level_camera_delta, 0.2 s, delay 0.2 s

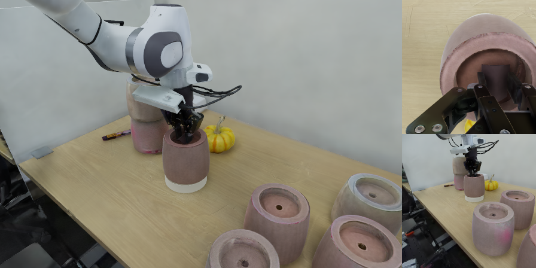R -49 400 636, 5 100 5, -81 1 59, 32. Camera 556, 0 52 85, 100 0 0

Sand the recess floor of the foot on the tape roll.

R508459479499500501468
